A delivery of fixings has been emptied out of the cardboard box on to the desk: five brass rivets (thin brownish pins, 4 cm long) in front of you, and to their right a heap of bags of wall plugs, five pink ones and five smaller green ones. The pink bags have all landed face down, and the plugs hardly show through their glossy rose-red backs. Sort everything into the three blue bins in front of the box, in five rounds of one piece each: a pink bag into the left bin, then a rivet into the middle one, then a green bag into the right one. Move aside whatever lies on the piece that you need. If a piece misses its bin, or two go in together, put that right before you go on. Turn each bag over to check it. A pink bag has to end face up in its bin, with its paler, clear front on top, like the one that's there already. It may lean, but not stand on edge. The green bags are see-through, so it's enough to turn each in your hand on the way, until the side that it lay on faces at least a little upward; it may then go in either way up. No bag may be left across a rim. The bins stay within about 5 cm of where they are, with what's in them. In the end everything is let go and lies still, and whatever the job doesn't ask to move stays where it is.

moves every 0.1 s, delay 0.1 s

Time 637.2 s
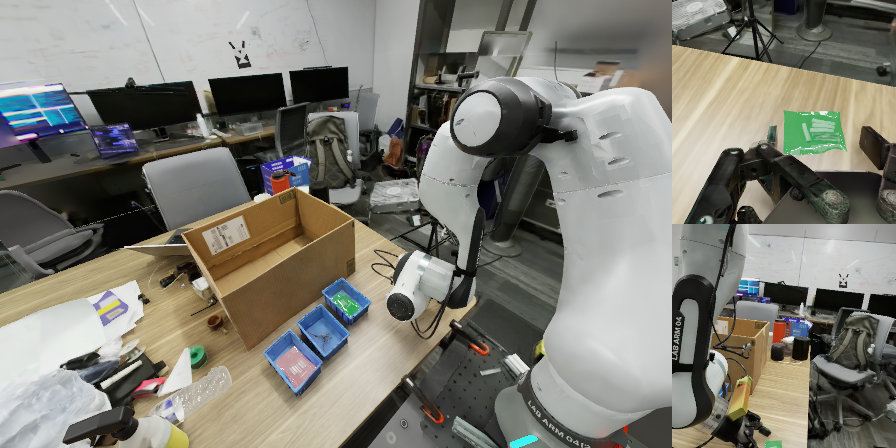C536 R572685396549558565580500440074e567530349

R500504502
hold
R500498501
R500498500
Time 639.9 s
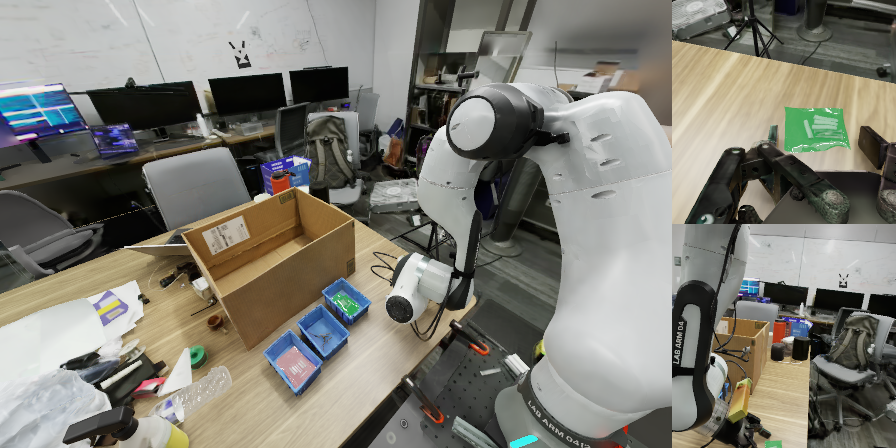C536 R572685396549557566580500440059e567531350

R500501500500501500460
R500493500500501500460
R499485500500501500460
R497467499492502501460
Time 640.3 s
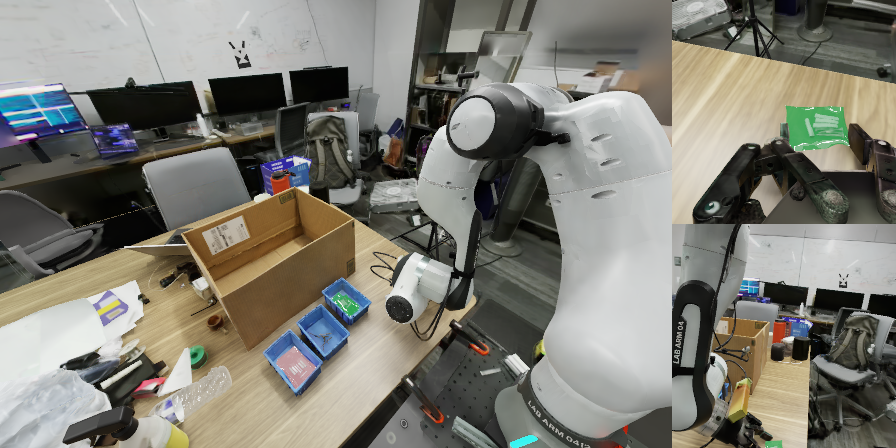C536 R572684396549557566580500440055e569528347

R496451496484503503460
R495443495474504506490
R495437495469504508490
R493443494468504509490
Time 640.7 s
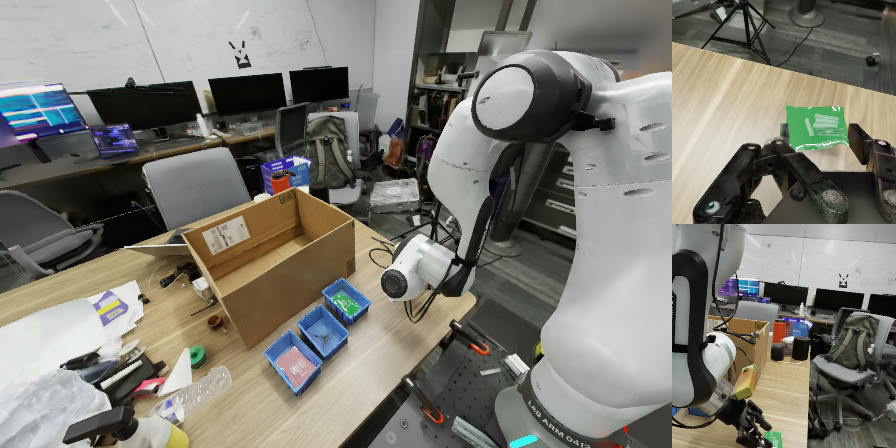C536 R570670396550573547577488437055e575517338

R488453493468503510490
R481468490469502511490
R475479489468501511490
R469489490466501513490
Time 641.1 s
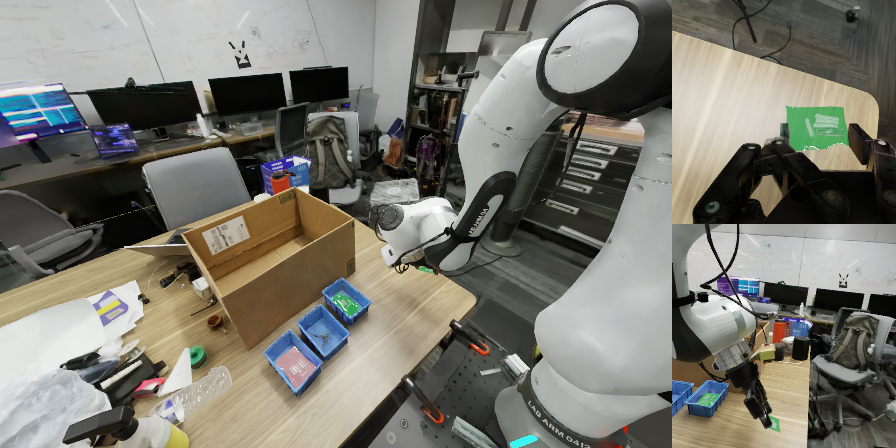C536 R566659392545588518575474439055e582509328

R465494493463502515490
R464497496459503519490
R461501497455503523490
R457505499454504532490
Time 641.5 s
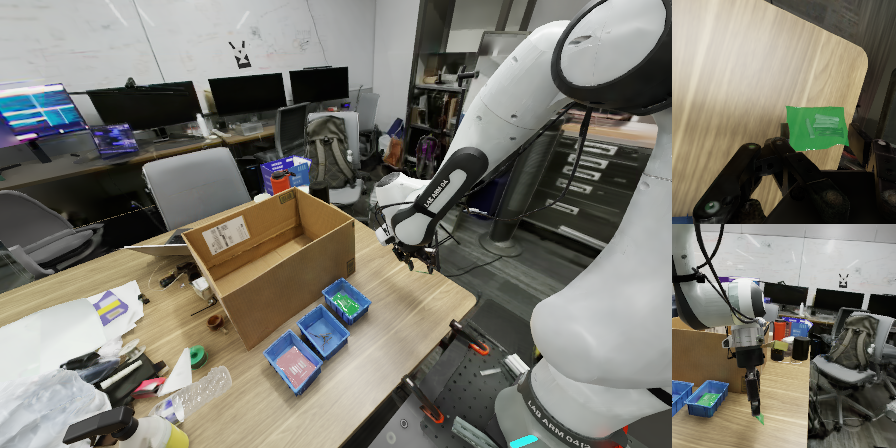C536 R558656387530593479577464448055e586511332

R454508501454505539490
R454509503456506544490e534555569
R455508504459508546490e538563569
R457507506464508545490
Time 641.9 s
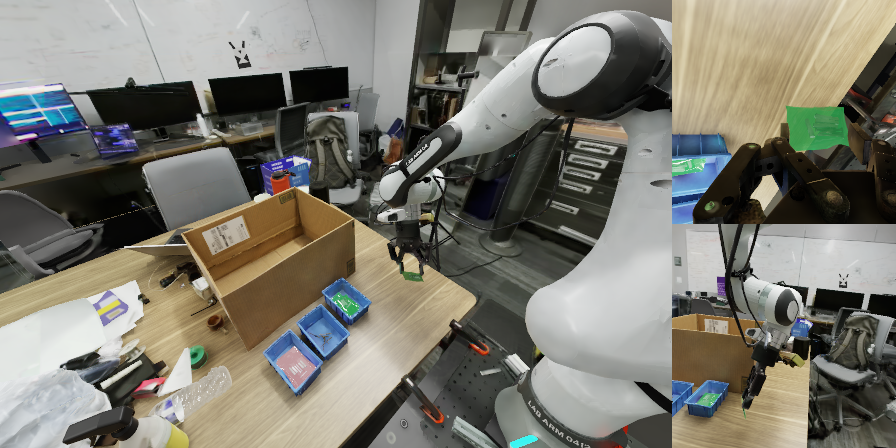C536 R549656383498582443585472456055e592520343

R459506507467509543490
R463504508470508540490
R467503509472509538490
R475503512481507527490
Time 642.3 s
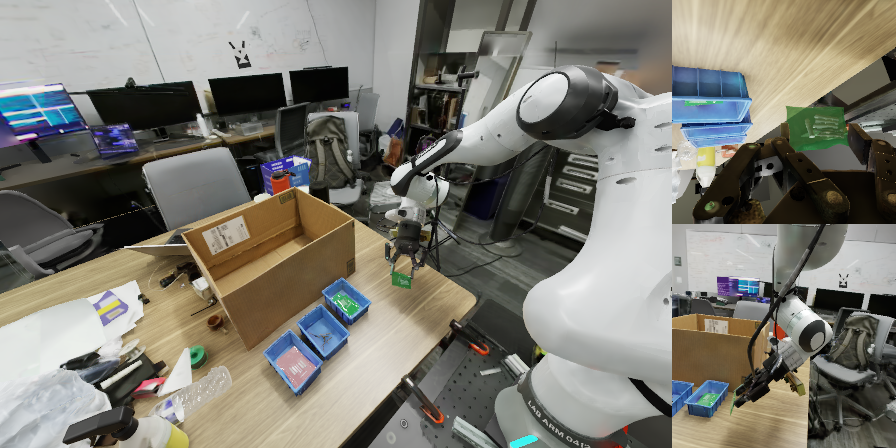C536 R541656381467554422589490456055e601535356

R483504514490505518490
R488502514496503511490
R491498512499502507490
R493497511500502505490
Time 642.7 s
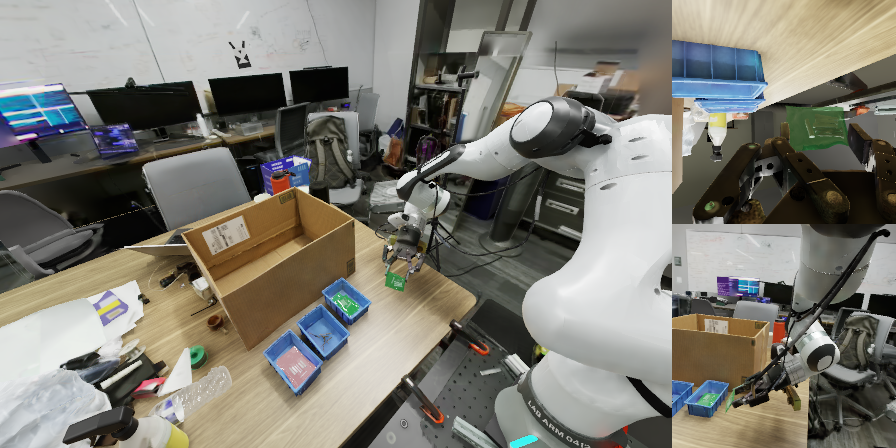C536 R538657382459542419588496453055e606545362

R495498510500502505490
R497500508499501504490
R499502504
R500504502
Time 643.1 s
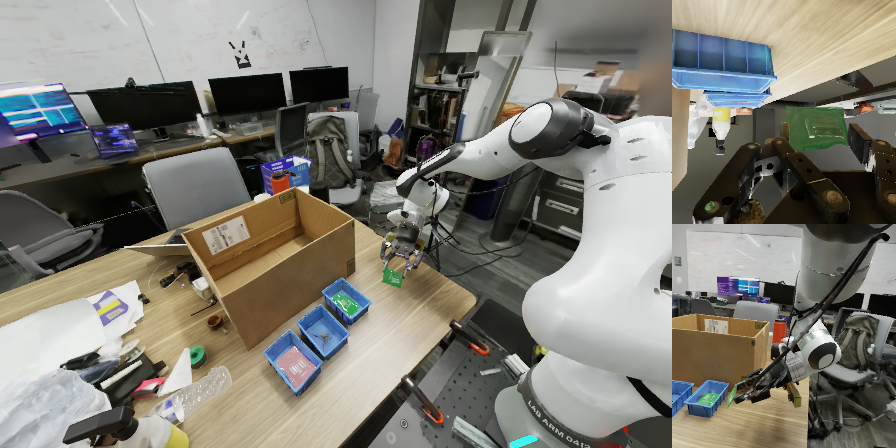C536 R536656384457541419588499453055e606546362

R500504500
R501502500
hold
R502499500
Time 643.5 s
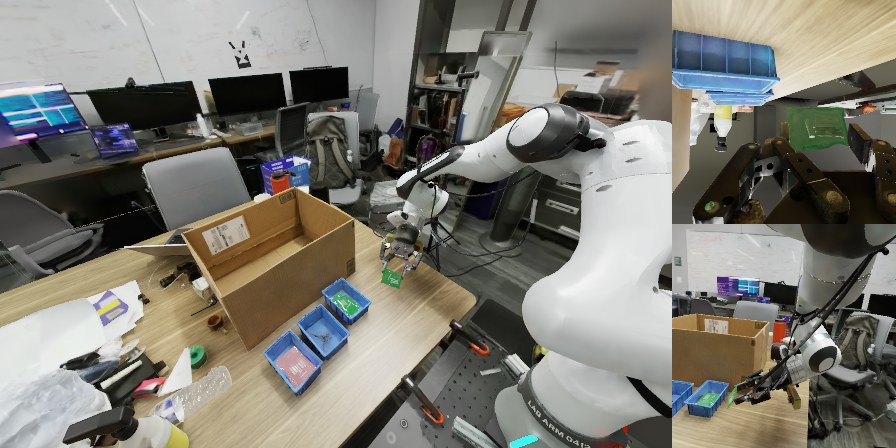C536 R536657384456539419588500452055e606548363

R502499500
R502499499
hold
hold
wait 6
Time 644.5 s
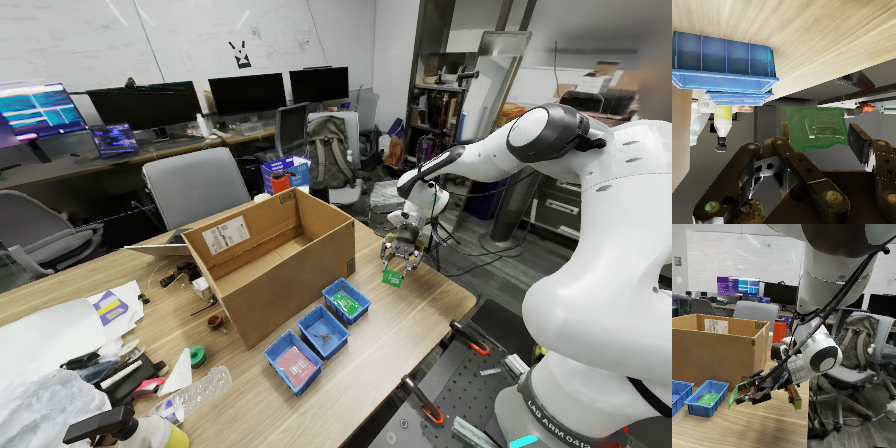C536 R536657385456540419588500452055e606548363

R500500498
R499501498
R497501498503500497490
R494502498506501495490
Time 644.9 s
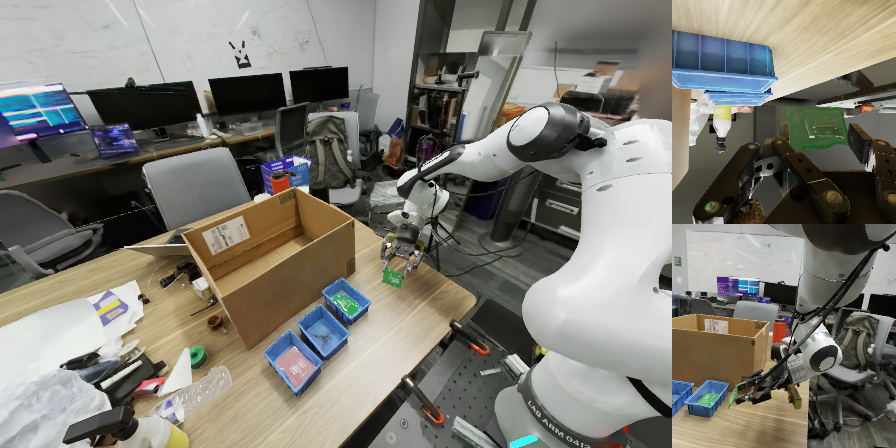C536 R537656384457540419588499453055e605546362

R488503498516502486490
R482503498524503478490
R475501494533504468490
R472498491540505462490
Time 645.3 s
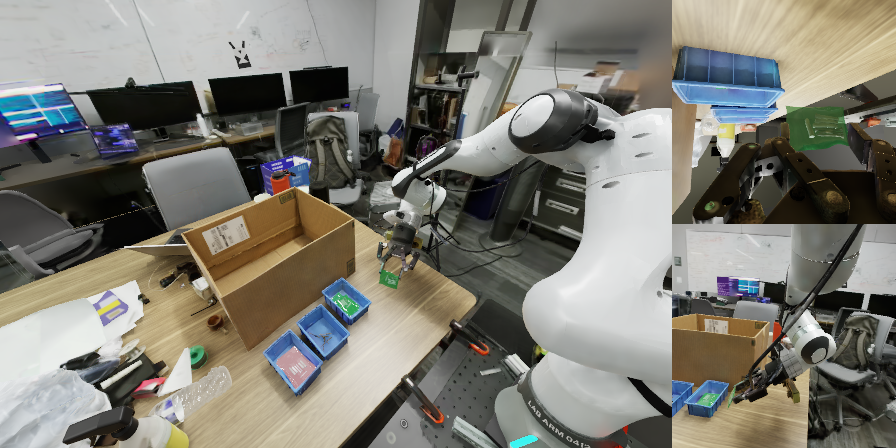C536 R530659385464564432585493448055e597533354

R472496488545506459490
R474495486547506459490
R476494487546507463490
R476495490544508468490
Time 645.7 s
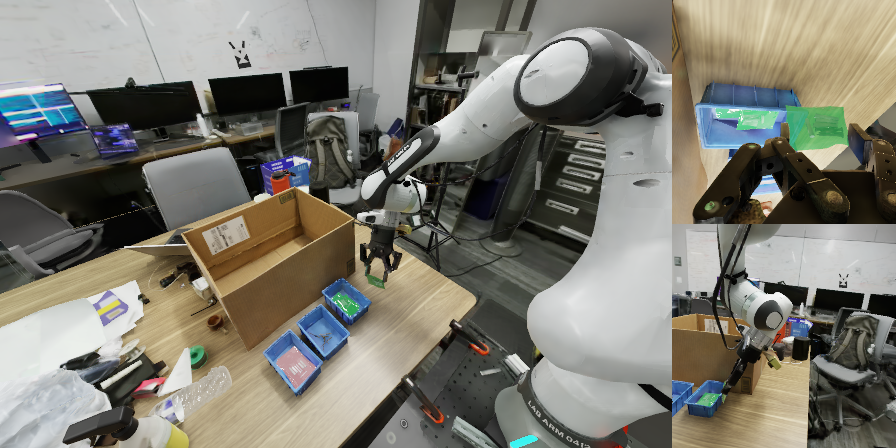C536 R519658381495595468578484440055e581516338

R473496493540508474490
R469498496538508478490
R460502496535507482490
R452505496534507484490
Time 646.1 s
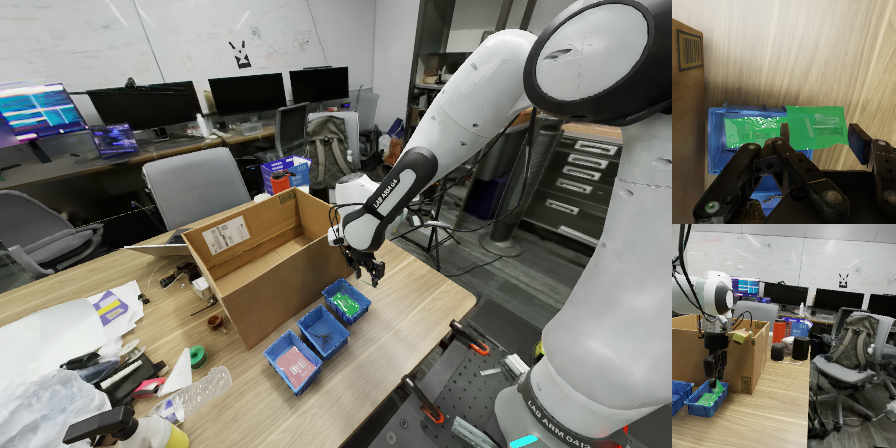C536 R513656378519598501571487431055e569511327

R453515496529506487490
R458524499525506489490
R469532505517504492490
R478537509512503495490
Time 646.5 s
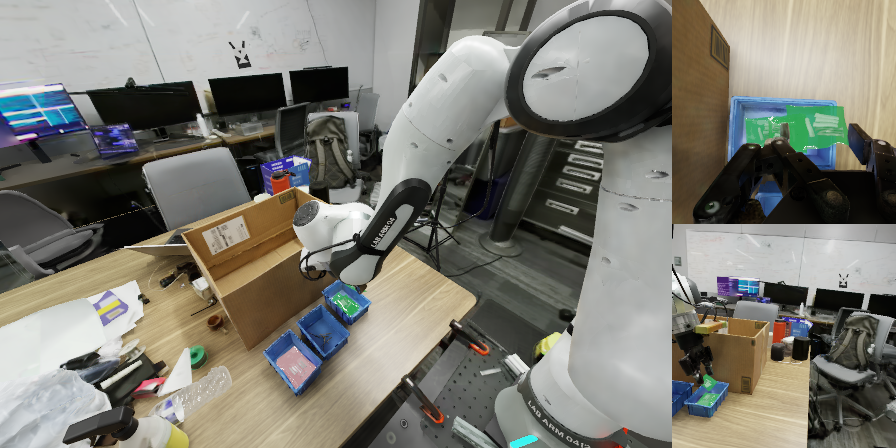C536 R503658374533591526567497426055e558514324

R485535511507502498490
R488531510504502500490
R488526507503501500490
R487523505
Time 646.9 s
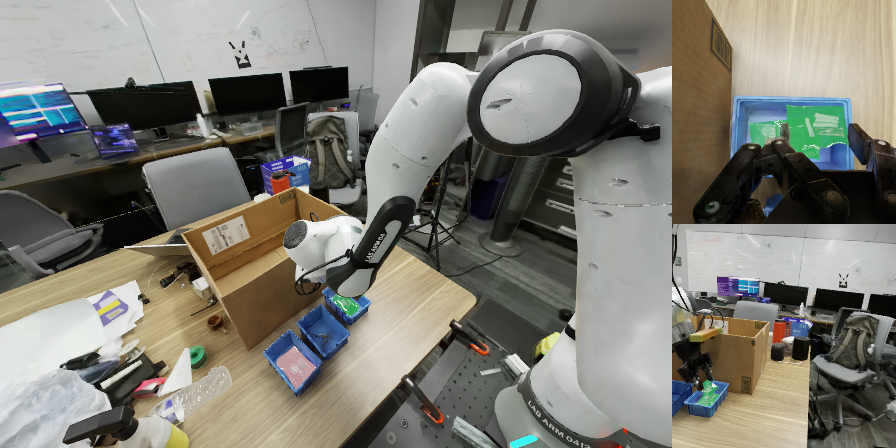C536 R503664376536589528565497424055e553518326

R486524503503500501490
R486526502503500502490
R486527501
R486527501
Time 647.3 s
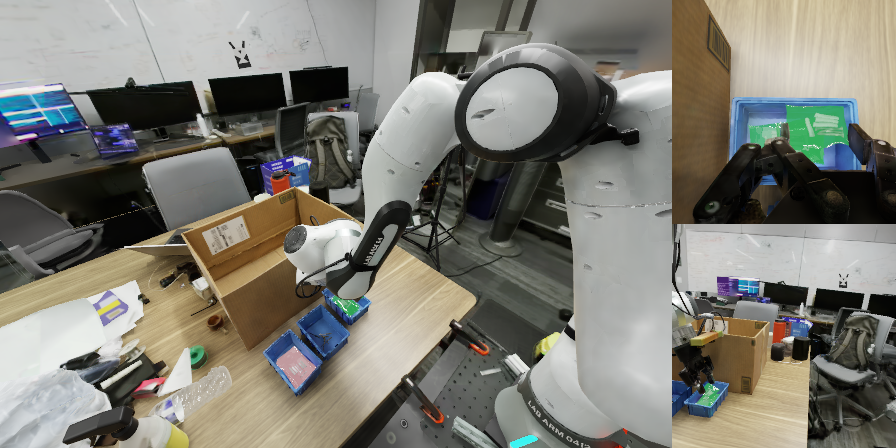C536 R503667377537589528565497424055e552520328

R485524501501499503490
R484520501501499503490
R484517501501499503490
R484515501502499503490
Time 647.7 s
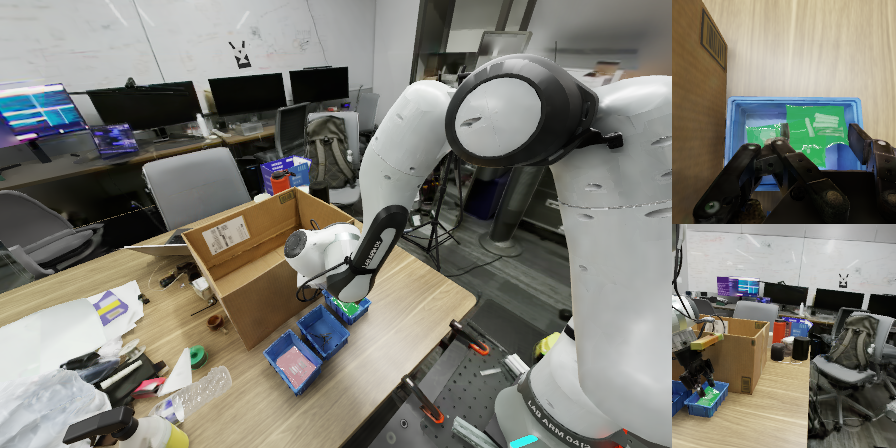C536 R503670377537588528565497424055e550522329

R485514500502499503490
R485514500502499503490
R487513499501499503490
R491510499
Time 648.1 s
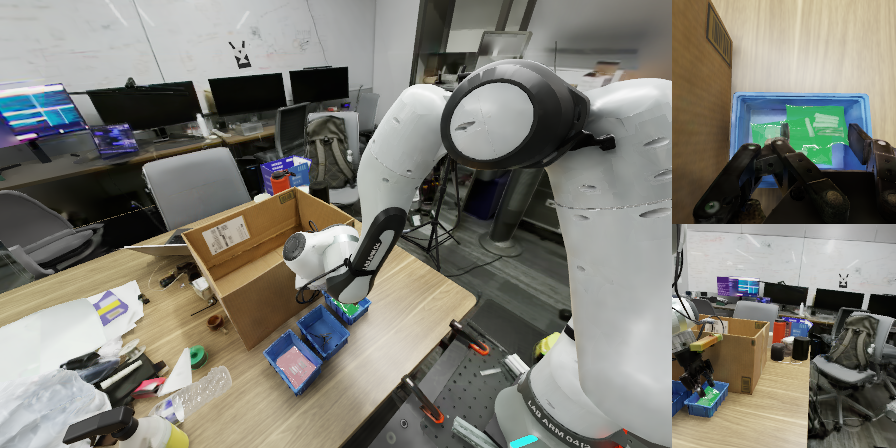C536 R501672377536589530566499425055e549523330

R494506499
R497501499
R499498499
R500497499
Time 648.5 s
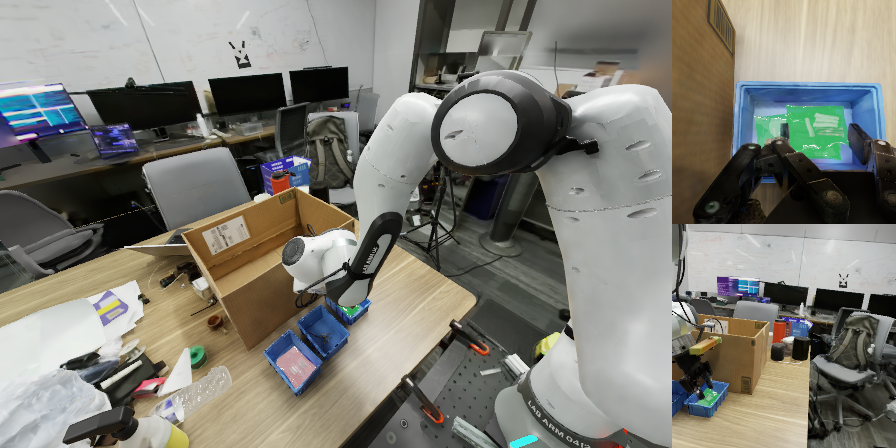C536 R499674377534589530566500425055e548525331

R502497500
R503497500
R503497500
R503498500
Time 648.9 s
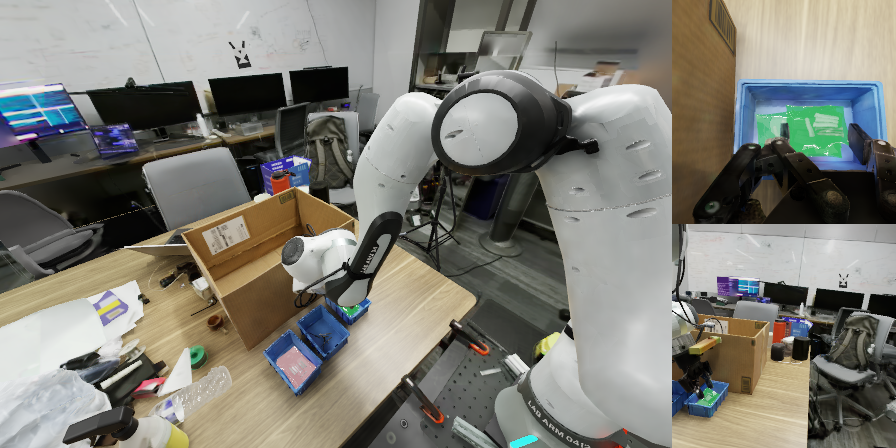C536 R499674377534589530566500424055e548525331

R502498499
R502498499
R502498499
R502498499
R502498499
R502498499
R502499499
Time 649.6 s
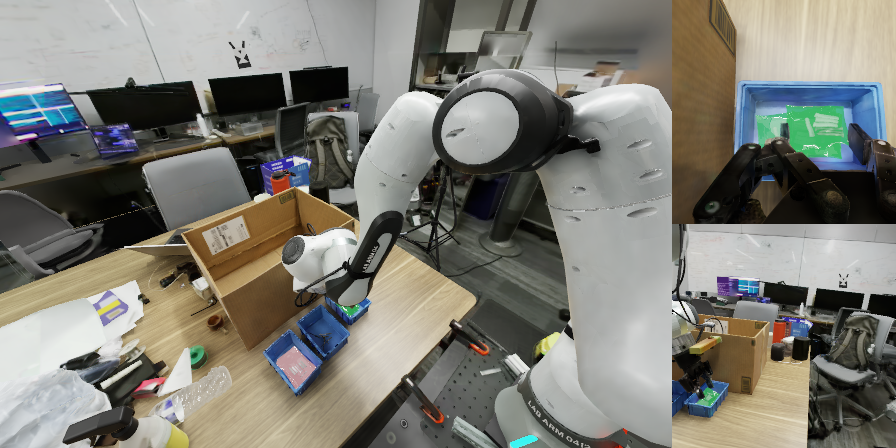C536 R499673377534589530566500425055e548524331

hold
hold
hold
hold
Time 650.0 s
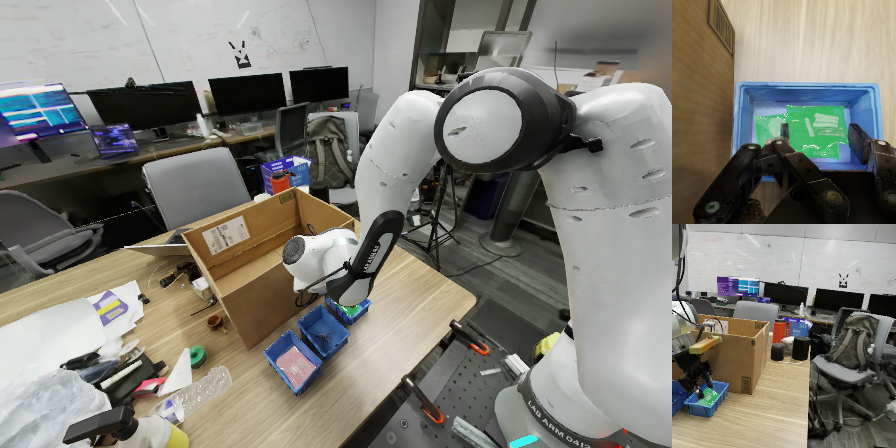C536 R499673377534589530566500425055e549524331

hold
R500500500500500500514
R500500500500500500512
R500500500500500500512
R500500500500500500508
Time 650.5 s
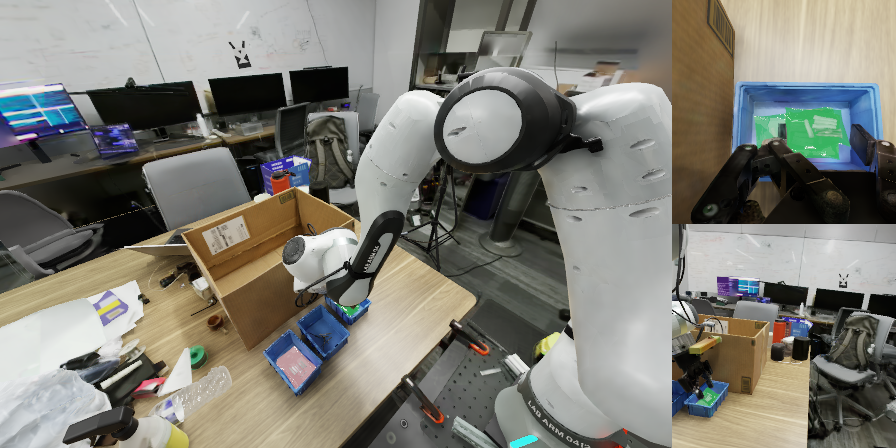C536 R499673377534589530566500425067e549524331

hold
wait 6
R500489500
R500478500
R507457493
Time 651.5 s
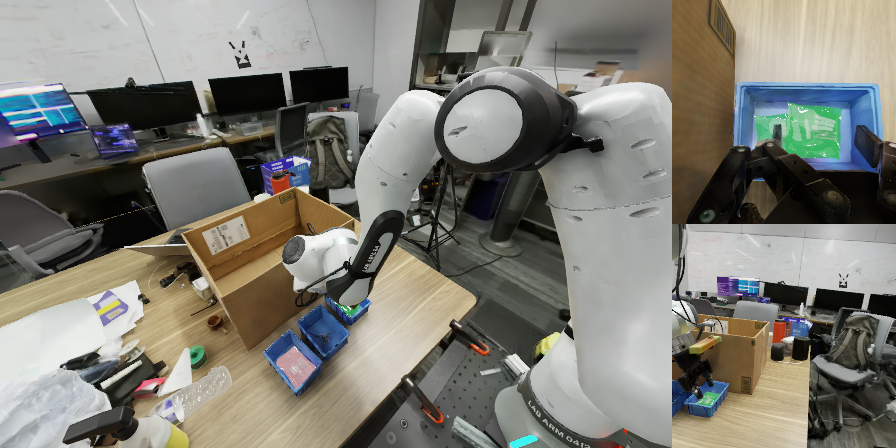C536 R499671378533589531566501425067e551521328

R515440485
R529435472
R540436462
R542449462
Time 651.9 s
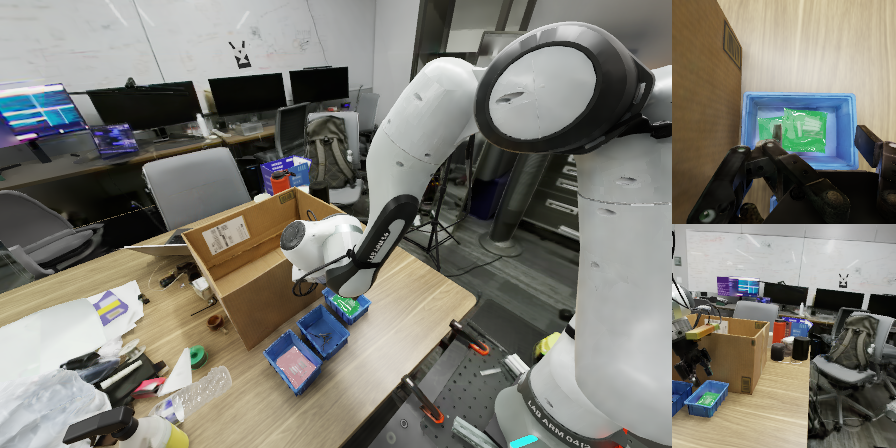C536 R503654372533589531566502425067e559512320

R539461466
R527476477
R517487486
R508494493497502499500
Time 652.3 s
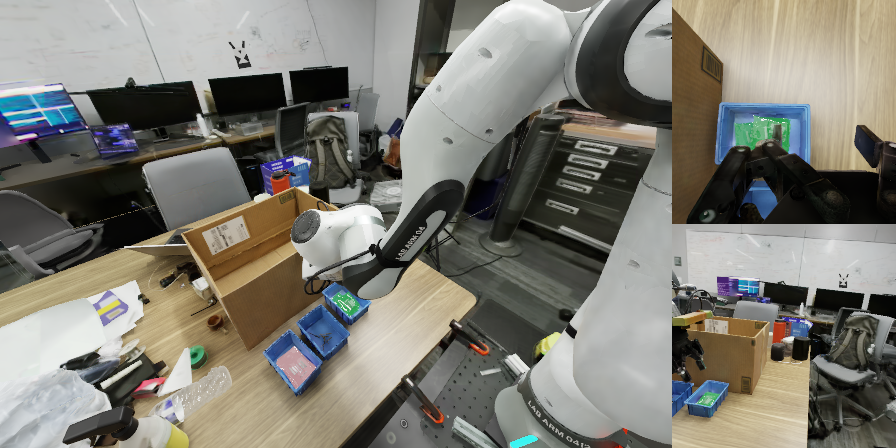C536 R511647366533589533567502425067e566506312

R504498495497502499500
R501500497497502499500
R500500497497501499500
R499499497
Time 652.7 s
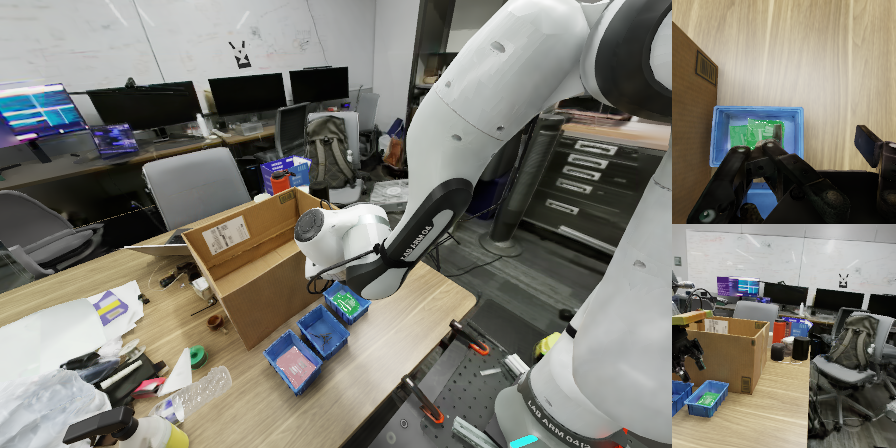C536 R512647365534589531566501425067e568505310

R498499499
R498498500
R498498502
R498499502
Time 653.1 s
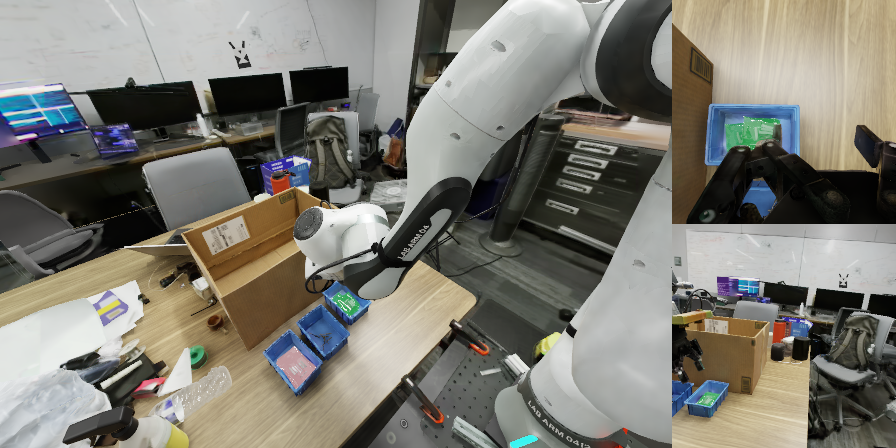C536 R512646364534589529566499425067e568505310

hold
hold
hold
hold
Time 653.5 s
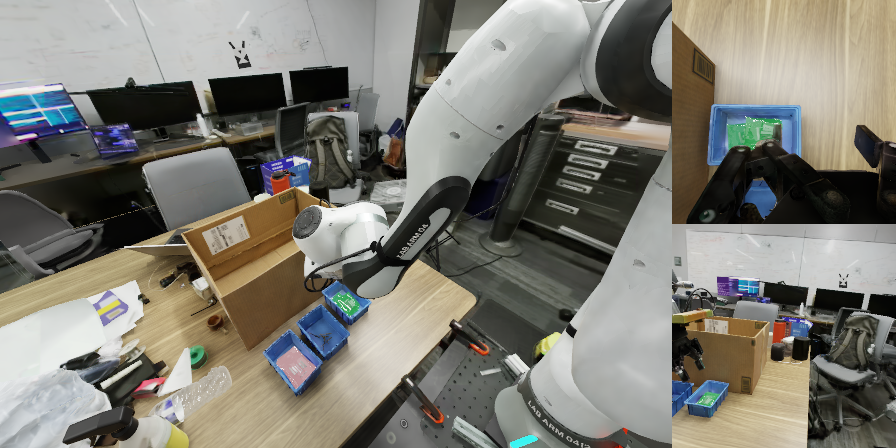C536 R512646365534589530566500425067e568505310

hold
hold
hold
hold
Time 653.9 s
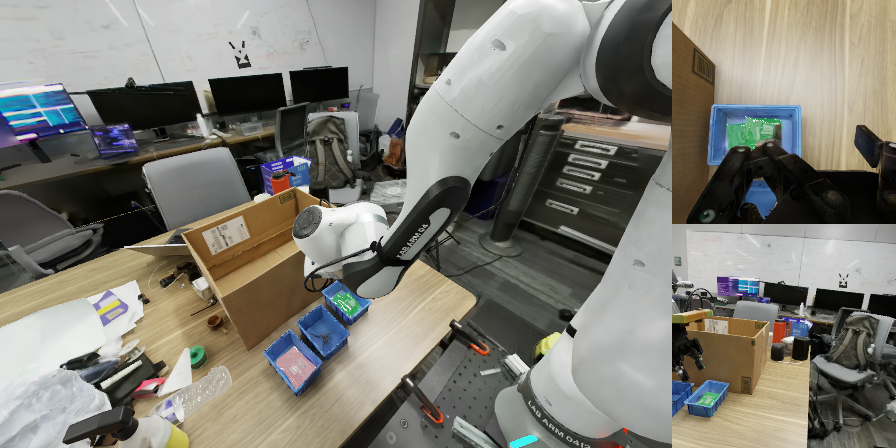C536 R512646365534589530566500425067e568505310

hold
hold
hold
hold
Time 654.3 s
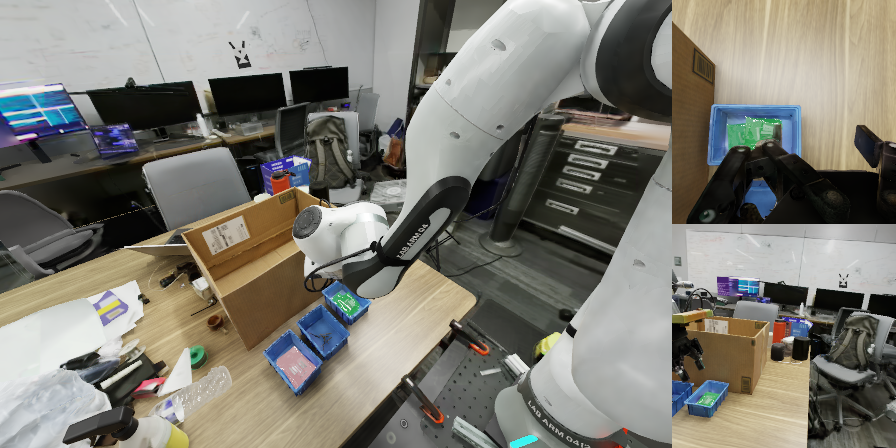C536 R512646365534589530566500425067e568505310

hold
hold
hold
hold
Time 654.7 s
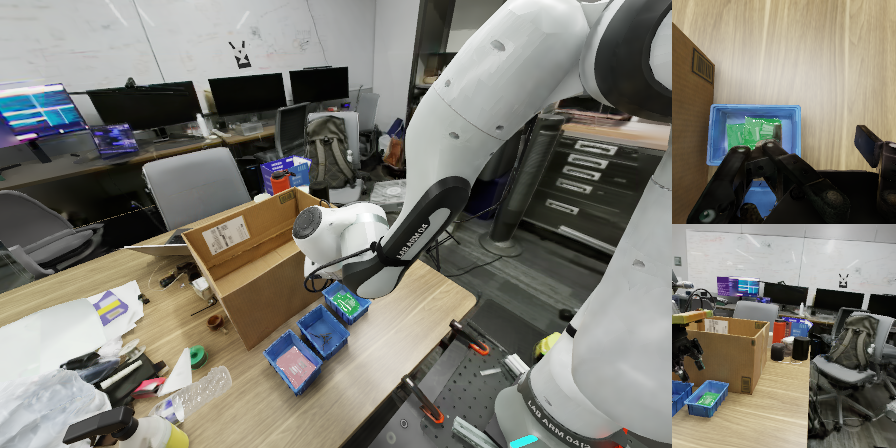C536 R512646365535589530566499425067e568505311

done
